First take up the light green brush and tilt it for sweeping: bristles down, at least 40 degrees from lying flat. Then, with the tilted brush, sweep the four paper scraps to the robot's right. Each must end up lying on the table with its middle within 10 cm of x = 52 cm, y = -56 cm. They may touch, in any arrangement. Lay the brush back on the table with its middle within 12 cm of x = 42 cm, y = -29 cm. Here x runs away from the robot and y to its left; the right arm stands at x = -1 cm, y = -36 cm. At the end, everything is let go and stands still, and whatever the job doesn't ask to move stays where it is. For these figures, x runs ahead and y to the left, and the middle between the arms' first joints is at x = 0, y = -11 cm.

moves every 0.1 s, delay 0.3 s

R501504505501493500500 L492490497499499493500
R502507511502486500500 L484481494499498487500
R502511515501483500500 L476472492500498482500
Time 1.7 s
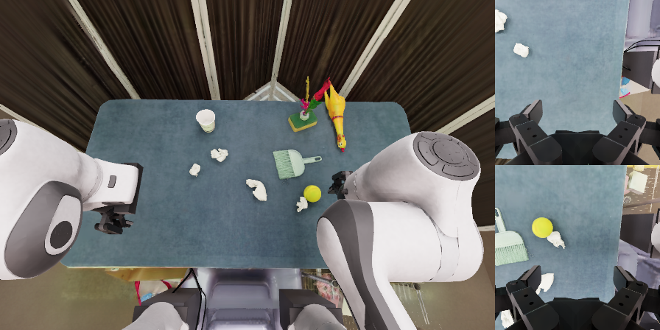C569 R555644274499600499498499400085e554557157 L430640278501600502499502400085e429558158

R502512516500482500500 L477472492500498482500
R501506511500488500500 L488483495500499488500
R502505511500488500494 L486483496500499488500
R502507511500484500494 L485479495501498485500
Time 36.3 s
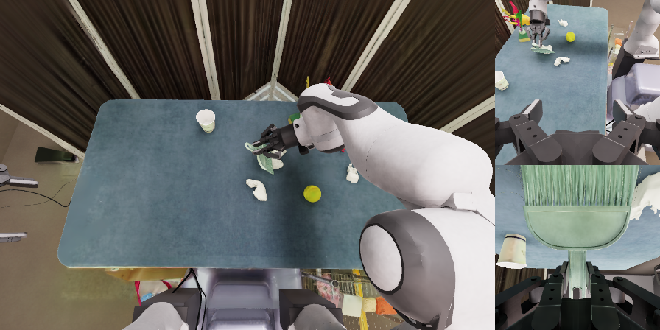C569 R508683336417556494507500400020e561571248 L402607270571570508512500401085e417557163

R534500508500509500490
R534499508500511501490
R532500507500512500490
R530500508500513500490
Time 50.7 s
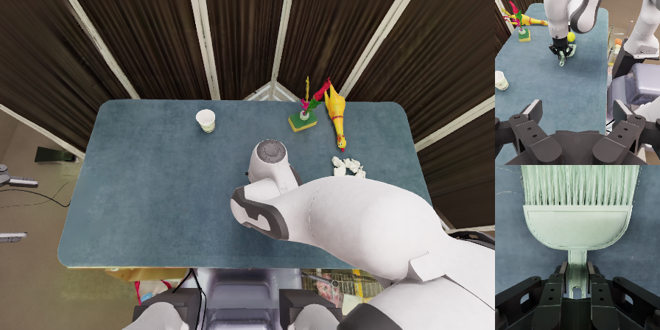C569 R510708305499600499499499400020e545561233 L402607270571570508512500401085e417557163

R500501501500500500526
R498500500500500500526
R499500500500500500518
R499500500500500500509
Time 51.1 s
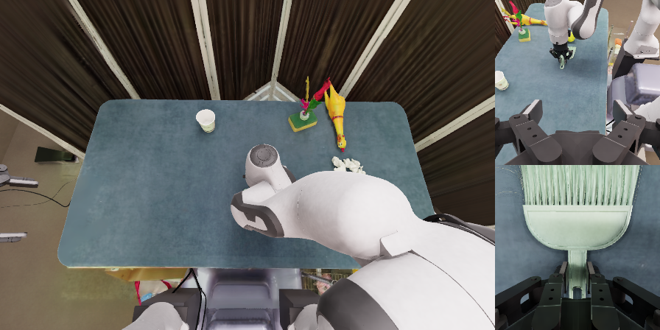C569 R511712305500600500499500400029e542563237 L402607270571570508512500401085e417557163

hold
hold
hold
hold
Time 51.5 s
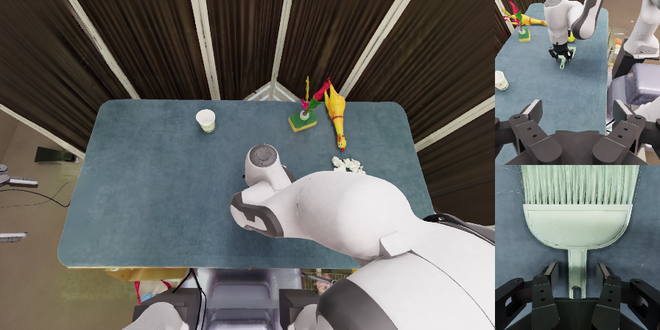C569 R510712305500600500499500400047e543562235 L402607270571570508512500401085e417557163

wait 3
R500485500500500500504
R500470500
R500450499500500500537
R501444497500500500534
R501445497500500501531
R502446498499500501522
R502469498499500500513
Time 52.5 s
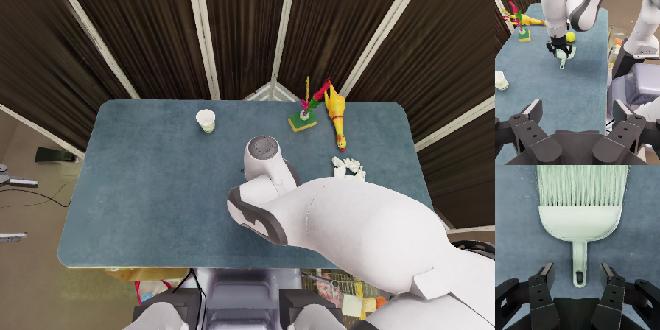C569 R510695306501600500499501400063e545557225 L402607270571570508512500401085e417557163

R501490499
R499507498
R500504500
R501498500
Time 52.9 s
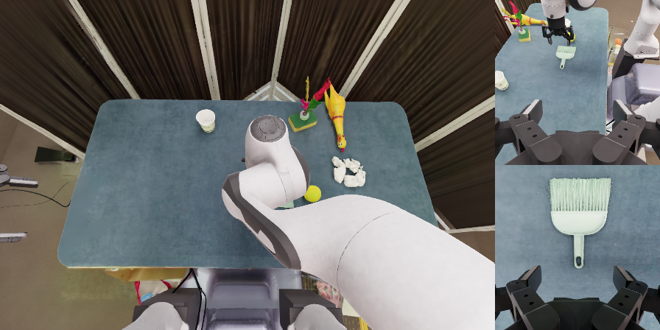C569 R510681305501600500499500400084e547552214 L402607270571570508512500401085e417557163

hold
hold
hold
hold
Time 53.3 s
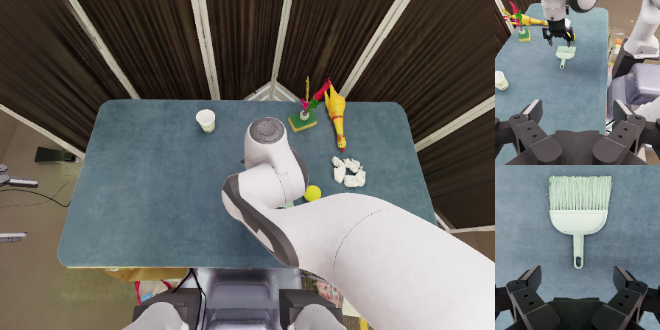C569 R510682305500600500499500400084e547553215 L402607270571570508512500401085e417557163

hold
hold
hold
hold
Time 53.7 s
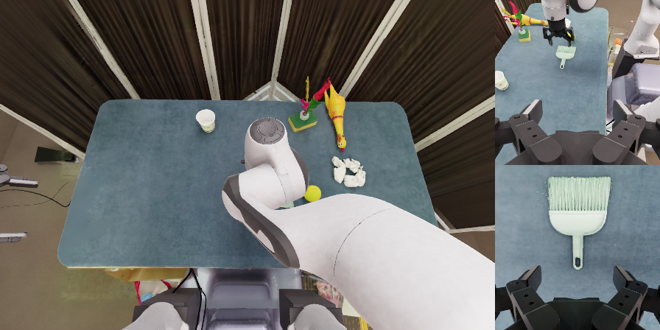C569 R510682305500600500499500400084e547553215 L402607270571570508512500401085e417557163

hold
hold
hold
hold
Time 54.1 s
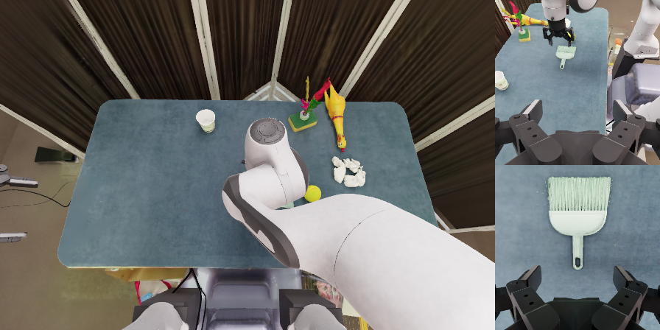C569 R510682305500600500499500400084e547553215 L402607270571570508512500401085e417557163

hold
hold
hold
hold
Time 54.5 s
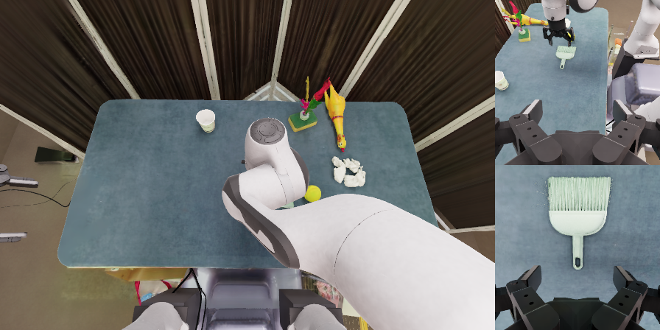C569 R510682305500600500499500400084e547553215 L402607270571570508512500401085e417557163

done
